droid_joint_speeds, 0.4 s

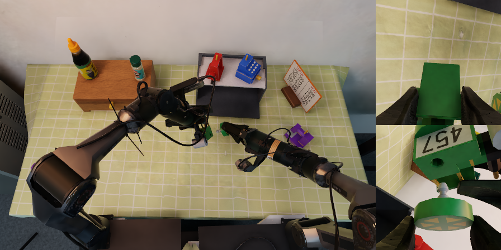R joints 8 83 -21 -58 -53 -89, 282 -91 175, 56 78 -28, -22 46 86, 42. L joints -37 100 -75 -27 47 -30, 303 -3 169, 14 -47 -87, 11 -87 49, 30. Camera -13 19 861, 40 2 -91, 2 -100 -1

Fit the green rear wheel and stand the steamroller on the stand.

[0.17, -0.03, 0.11, 0.40, 0.07, -0.30, 1.00, 0.00, 0.00, 0.00, 0.00, 0.00, 0.00, 1.00]
